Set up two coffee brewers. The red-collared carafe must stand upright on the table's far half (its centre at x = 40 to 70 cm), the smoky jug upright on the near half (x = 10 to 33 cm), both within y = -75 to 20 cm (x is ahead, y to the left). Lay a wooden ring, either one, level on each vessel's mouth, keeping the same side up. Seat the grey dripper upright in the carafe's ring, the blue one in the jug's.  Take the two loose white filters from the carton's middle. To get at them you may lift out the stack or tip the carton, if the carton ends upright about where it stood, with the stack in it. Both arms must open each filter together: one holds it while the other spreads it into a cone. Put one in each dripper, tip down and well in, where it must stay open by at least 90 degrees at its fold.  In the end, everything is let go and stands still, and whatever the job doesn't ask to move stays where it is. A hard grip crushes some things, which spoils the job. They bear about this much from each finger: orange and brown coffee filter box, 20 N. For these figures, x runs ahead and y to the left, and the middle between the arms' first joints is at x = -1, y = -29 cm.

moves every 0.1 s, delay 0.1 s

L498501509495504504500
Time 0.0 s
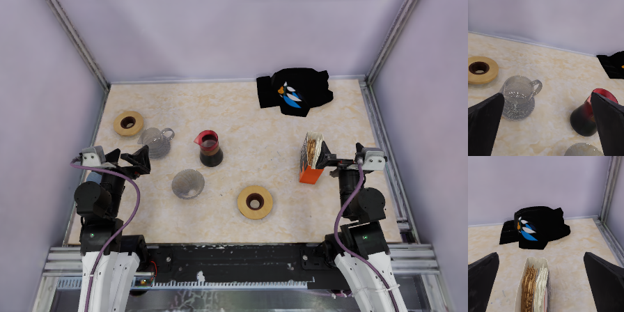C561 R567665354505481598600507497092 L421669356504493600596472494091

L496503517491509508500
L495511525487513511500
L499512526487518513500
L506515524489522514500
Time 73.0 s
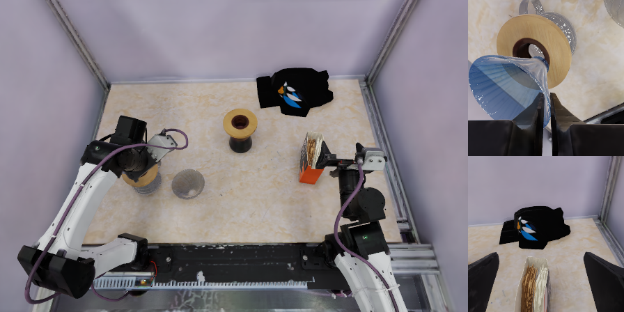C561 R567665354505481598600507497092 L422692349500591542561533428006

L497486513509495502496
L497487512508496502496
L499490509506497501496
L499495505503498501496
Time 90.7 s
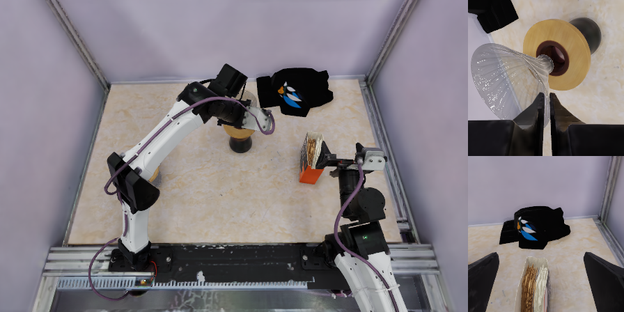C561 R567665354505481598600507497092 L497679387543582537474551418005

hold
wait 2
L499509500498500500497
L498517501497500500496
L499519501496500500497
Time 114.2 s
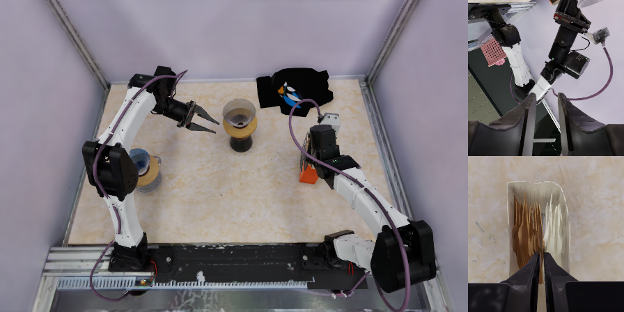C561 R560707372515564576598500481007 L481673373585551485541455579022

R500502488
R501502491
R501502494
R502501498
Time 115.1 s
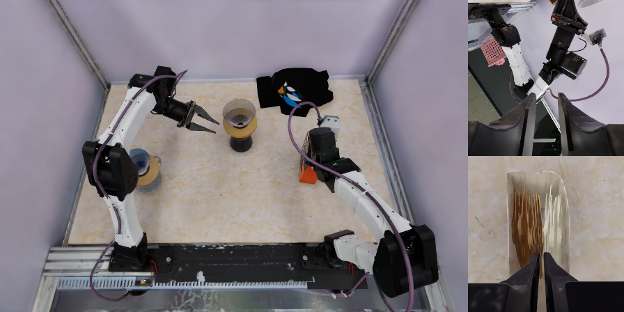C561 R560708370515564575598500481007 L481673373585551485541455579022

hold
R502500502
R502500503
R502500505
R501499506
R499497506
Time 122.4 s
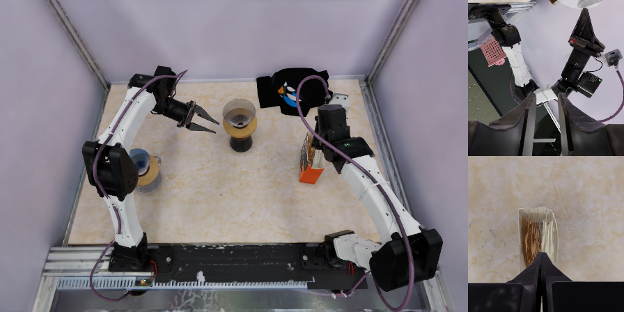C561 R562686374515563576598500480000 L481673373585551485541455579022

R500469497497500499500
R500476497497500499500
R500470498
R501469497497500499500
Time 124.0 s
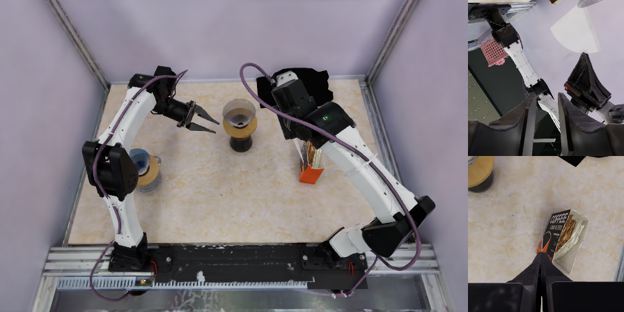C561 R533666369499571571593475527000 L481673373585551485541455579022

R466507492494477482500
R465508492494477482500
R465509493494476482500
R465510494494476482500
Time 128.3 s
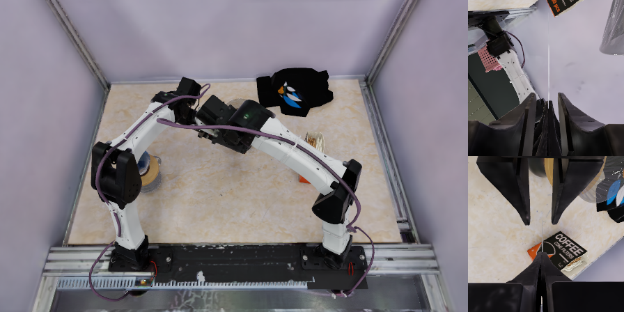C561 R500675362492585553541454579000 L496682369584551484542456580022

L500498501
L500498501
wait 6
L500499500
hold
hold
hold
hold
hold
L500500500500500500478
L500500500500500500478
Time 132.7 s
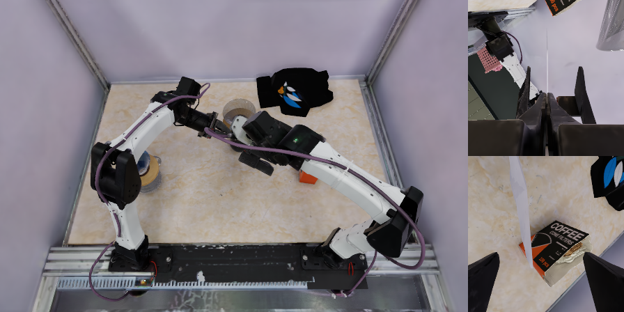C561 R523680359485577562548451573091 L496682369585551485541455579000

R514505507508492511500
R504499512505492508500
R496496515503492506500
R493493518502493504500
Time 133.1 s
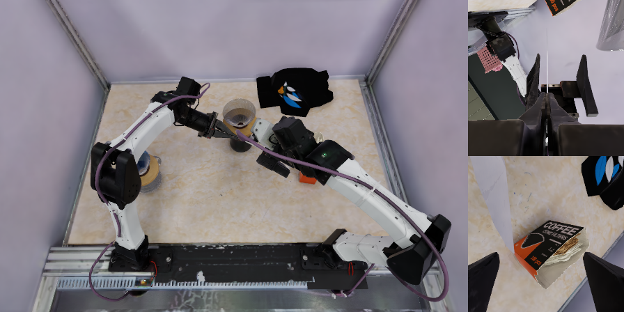C561 R532682360478571567551449569091 L496682369585551485541455579000

R494492520502493504500
R495489522505494506500
R495485524508494508500
R491482525511494510500
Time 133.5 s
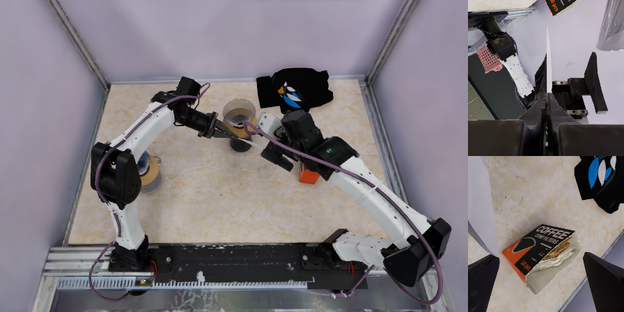C561 R534680365476569569552449568091 L496682369585551485541455579000

R490481525512495511500
R487482525513495511500
R485483525513495511500
R485486521511495509500
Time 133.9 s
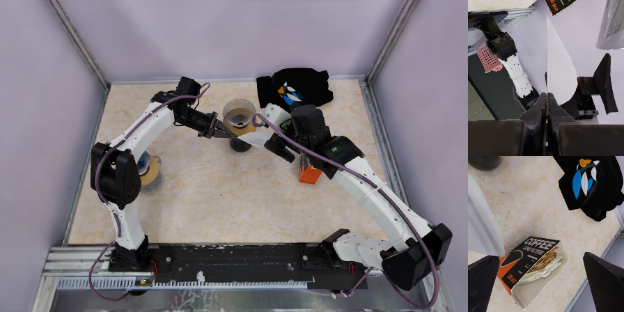C561 R535677371473560575557447563091 L496682369585551485541455579000

R483486519511494509500
R482486517510494508500
R482488516510494508500
R482488515509494507500
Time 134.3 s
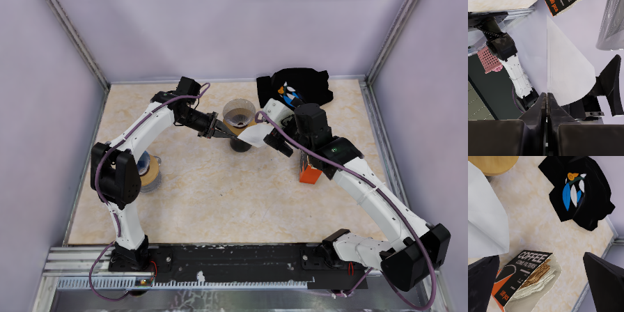C561 R534675375470552580559445559091 L496682369584552485541455579000

R482490514508495506500
R482490513508495506500
R482492513508495506500
R483494512507495506500
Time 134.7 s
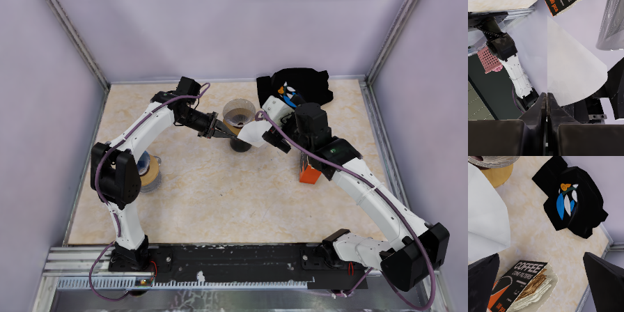C561 R533673377468547582561444556091 L496682369584552485541455579000

R484493511506495505500
R485493509505495505500
R485493507504495504500
R486495506503495504500
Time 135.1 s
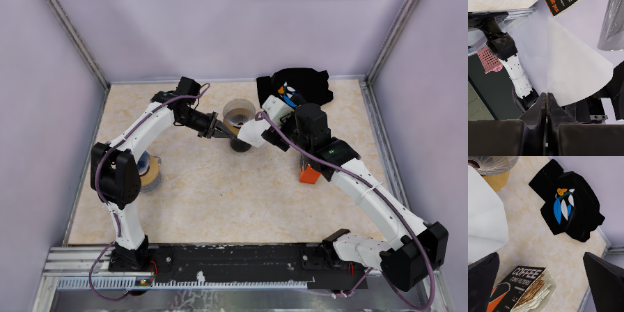C561 R532672379468544584562443554091 L496682369584552485541455579000

R486496506502495503500
R487497505502495503500
R488498504501495502500
R489498501501495502500
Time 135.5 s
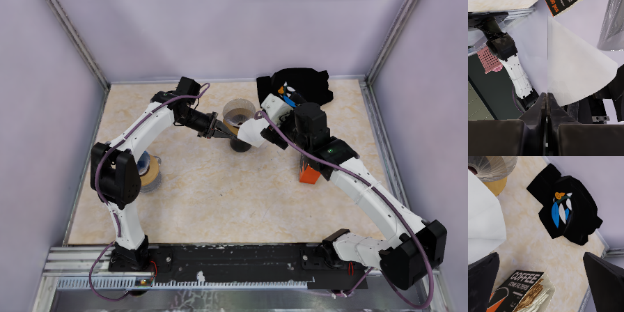C561 R532672380467542585562442553091 L496682369584552485541455580000

R491499499500496502500
R492499498499496502500 L502499499
R494500498499497502500 L502499499
R495501498499497502500 L502499499
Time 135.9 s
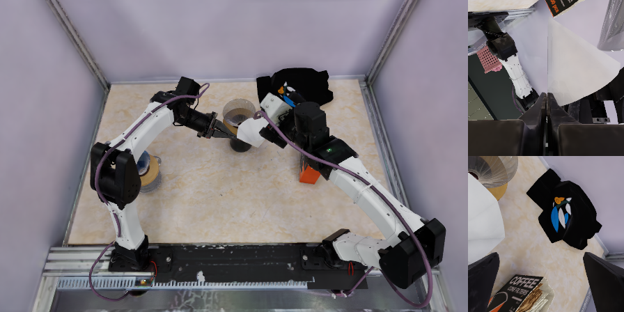C561 R530671381465540585562442553091 L495682369584552485541456580000

R496501498 L502499500
R496501498 L502499500
R496501498 L502499500
R497501498 L502499500
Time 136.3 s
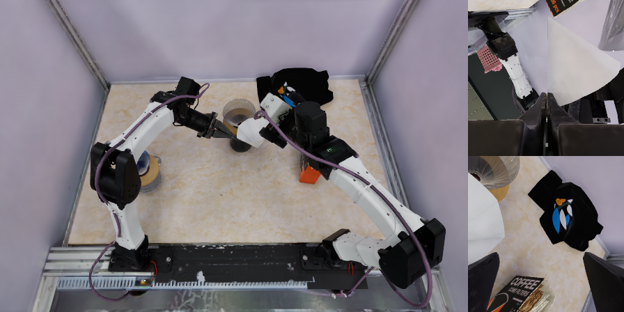C561 R530671381464540584562442554091 L495682369584552485541456580000

R497501498 L502499500
R497501498 L502499500
R497501498 L502499500
R497501498
R498501498
R498501498
R498501498
R499501498
R499501498
R499501498
R499501498
R501499488
R504496477
R507494467
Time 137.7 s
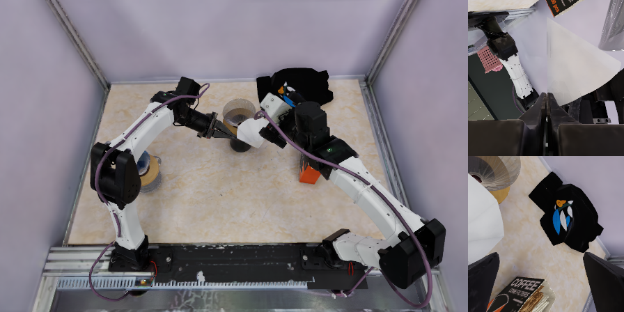C561 R530670380463539584562443554091 L496682369584552485541456580000

R509493461
R511497460496501498500 L496494508500496501500
R514502463495503497500 L493489513500494502500
R521508477495507494500 L488477519499490504500
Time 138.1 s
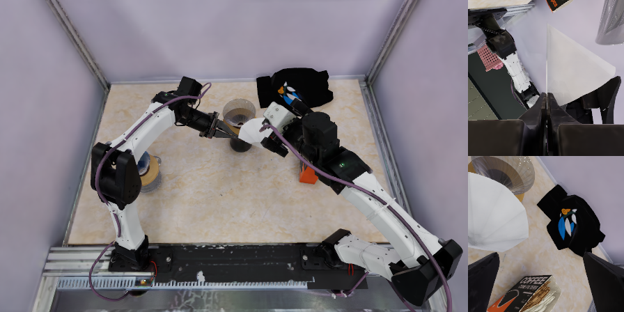C561 R526664369453534581560445558091 L497680369585550485541454579000

R531512492496513491500 L483467525499487504500
R533515502496515490500 L480467526499486505500
R532516505497515489500 L475472529496483507500
R531514506498515489500 L471475533495480508500
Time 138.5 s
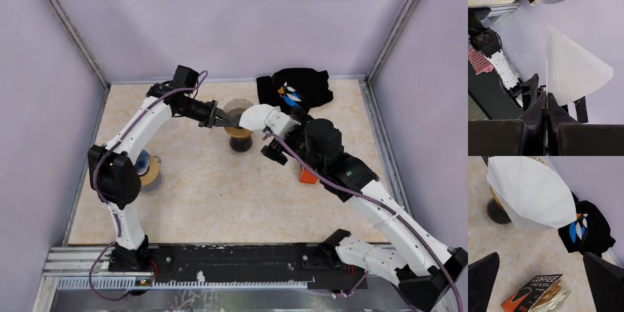C561 R525663363449535578559448562091 L497670374587548492535449579000

R531513507499515489500 L473482529494482508500
R530511507499514490500 L470491534494479508500
R528508507500513491500 L468501540493476509500
R523503507501511493500 L471507535494479508500
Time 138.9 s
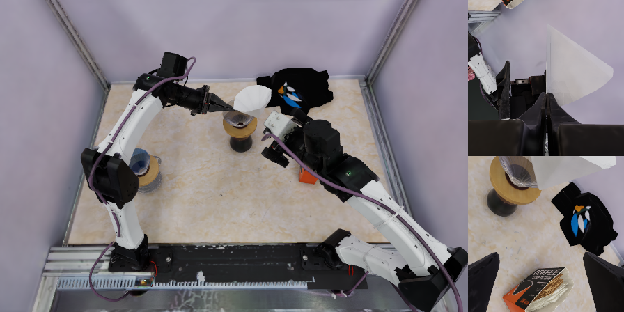C561 R527666363452539578559448562091 L493662381587550504525450583000

R519500507502510494500 L473514533496481507500
R514498506503508496500 L476521529498484506500
R510497505503506497500 L480533522498487505500
R506497503502503499500 L481541516498490505500
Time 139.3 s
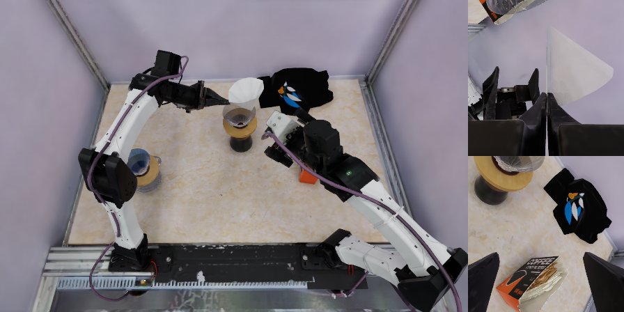C561 R531668364460542581560445558091 L489664388584552514515453587000

R502497502 L483535513499492505500
R500497501 L484528512500493504500
R499497501 L484522511501494504500
R498497500 L484522510500494504500
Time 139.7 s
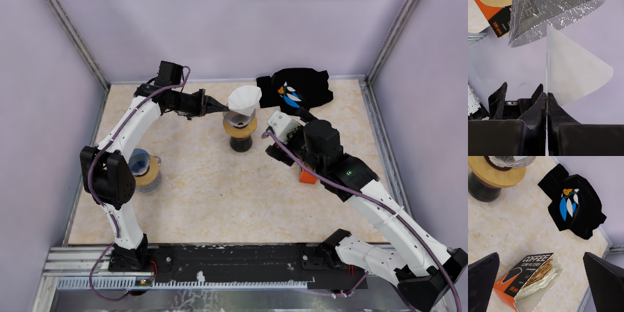C561 R533667364462542583561444556091 L489674389583553515513455588000

R498498500 L483521509500494504500
R498497500 L483520509499494504500
R498498500 L483519508499494505500
R498498500 L483518508498494505500
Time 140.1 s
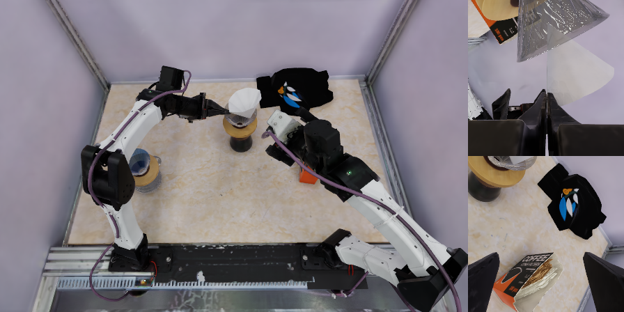C561 R533667364462542583561444556091 L489677390584553516512453587000

R498498500 L484520507498494505500
R498498500 L483522506497494505500
R498498500 L483521506497494505500
R499498500 L484518506496494505500
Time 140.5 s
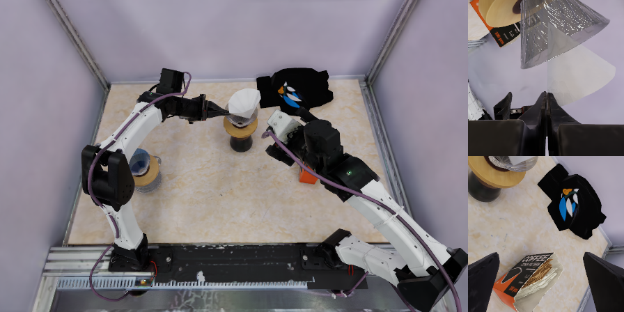C561 R533667365462541583561444556091 L489679390584552517512452587000

R499498500 L484516506496494505500
L484515506496494505500
L484515506496495505500
L484515505496495506500
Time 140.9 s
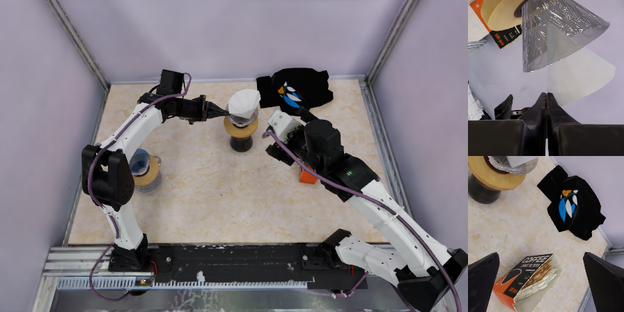C561 R533667365462541583561444556091 L489680391584552518511451587000

L485513504496495505500
L489511502496497504500
L494507499497499503500
L499502498
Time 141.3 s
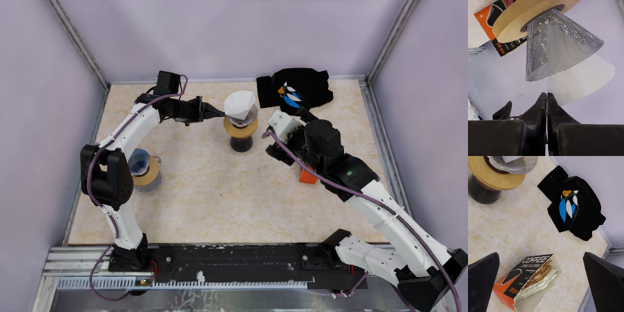C561 R533667365462541583561444556091 L485683392581556520509455589000

hold
L501498500
L502497501
L502497501
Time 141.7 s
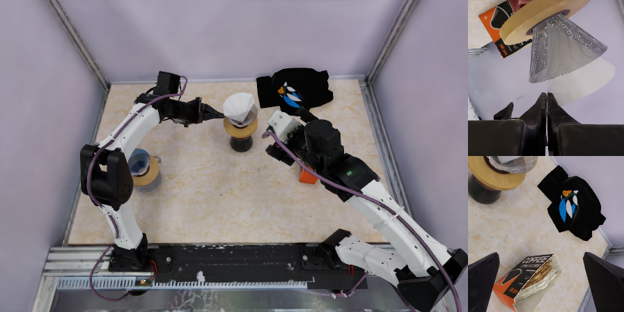C561 R533667365462541583561444556091 L484684391580557519510457590000

L502497501
L502497501
L501497502
L501497502
L501497502
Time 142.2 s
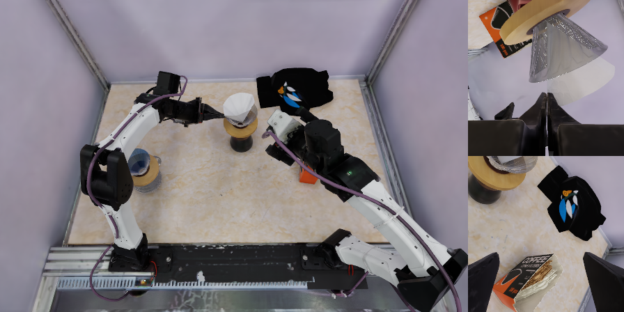C561 R533667365462541583561444556091 L484684391580557519510456589000

hold
hold
hold
hold
R506507502498507504460 L500501500500500499520
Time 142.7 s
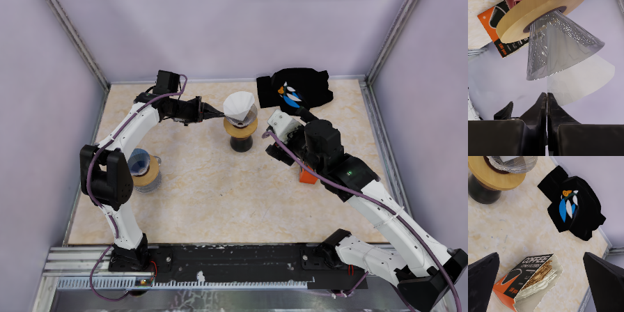C561 R533667365462541583561444556091 L484683392580557520510455589000

R512513504495514508460 L500501500500500499520
R518520505493520512460 L498499500500500499518
R522526506491525513460 L495497499
R524528506490527514463 L487492496
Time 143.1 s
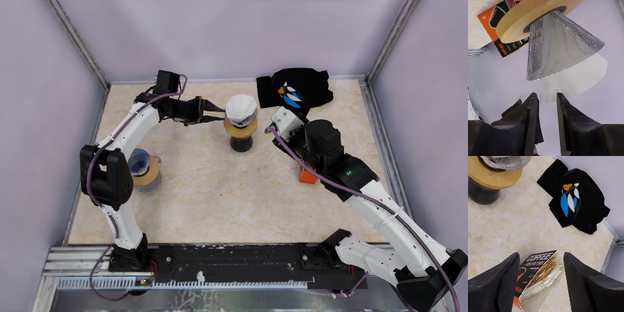C561 R535669365467541585569450552041 L484683392580557520510455589020

R524527506491528515478 L479486494
R525528506490528515500 L474481489499501499500
R525530506490528515500 L473476484499503499500
R525530506490528515500 L479476468496508499500
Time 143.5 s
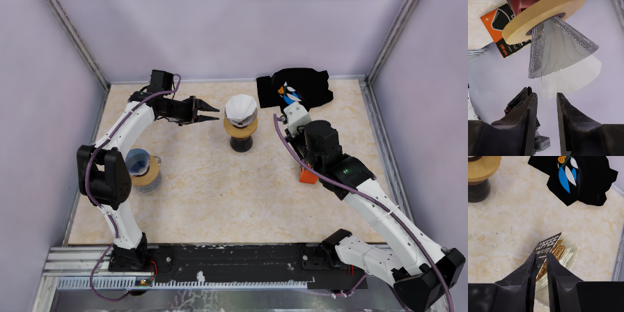C561 R541675367481545587586464537012 L479683392579558520509457590020

R524532504489528514500 L485479455493513500500
R523532503489527513500 L490487443489517500500
R523531501489526513500 L493492437487518501500
R520527499490521509500 L494494446488515500500
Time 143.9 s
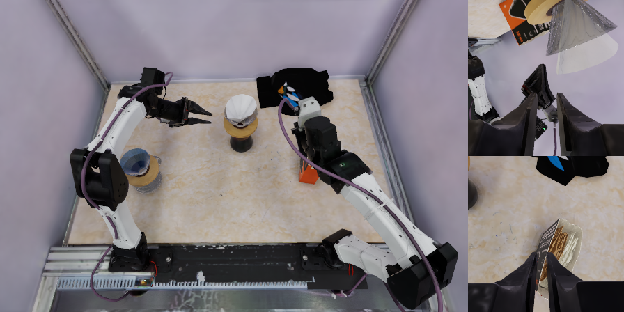C561 R547680370494550586596480518012 L474679384580560509518461590020

R520528497490521509500 L494494445487515500500
R519528497490520508500 L495492447487515499500
R519527496490519507500 L496492450488514499500
R520528497490519507500 L497492463491510499500
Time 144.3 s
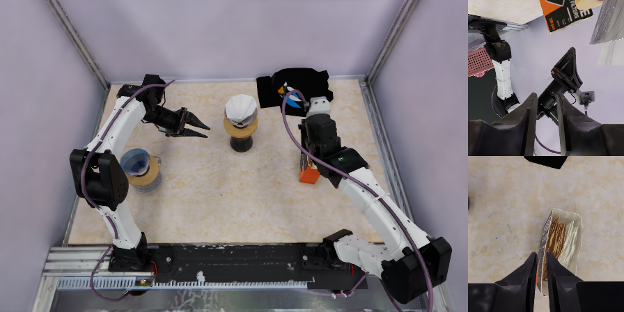C561 R551685372503555583600492502012 L473680371579561492531471591020

R519528497491518506500 L498492475494507498500
R518526497492516505500 L500492484496504498500
R515526497493511503500 L501492488496502498500
R513525497494508501500 L501493490496501498500
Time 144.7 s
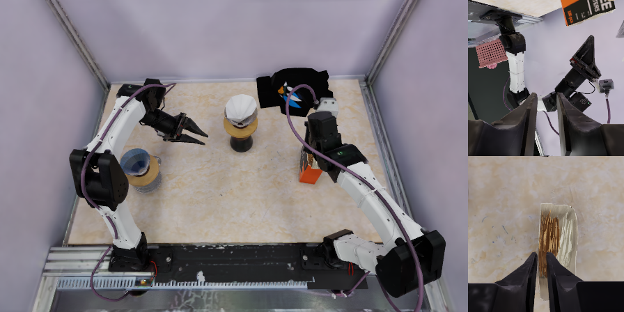C561 R555690373510560580599500488012 L472679366578561485537475589020

R510524497495505499500 L502494491496501498500
R507521499496504500500 L502494492497501498500
R505518501497503500500 L501495494
R506517501497503500500 L501496496
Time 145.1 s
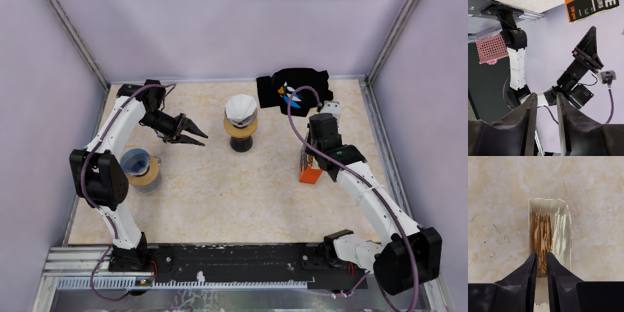C561 R558694373513562577599499483012 L472679364578560483537477590020

R504517501497502500500 L501498498
R503515499 L501498499
R502513499
R501511498
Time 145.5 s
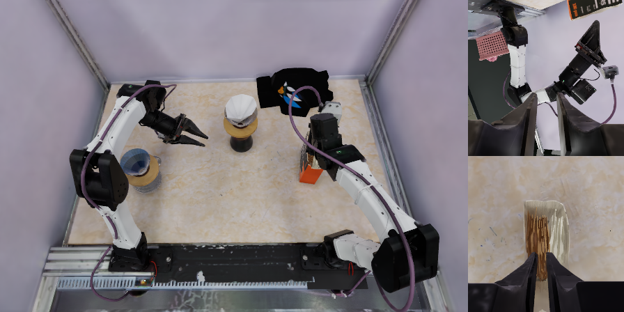C561 R559696374514563577598500482012 L472678364579559482537478590020

R501511497
R501511496
R501511496
R501509497
